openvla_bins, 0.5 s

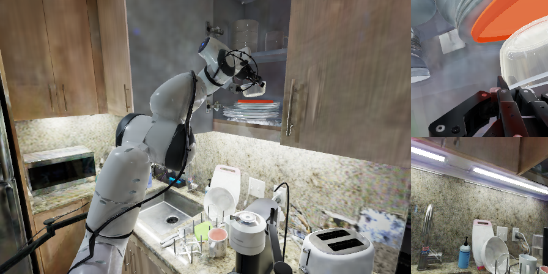R 258 -246 982, 77 29 57, -43 -43 80, 8. Camera 800, 0 -98 -22

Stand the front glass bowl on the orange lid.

129 140 133 121 125 142 0
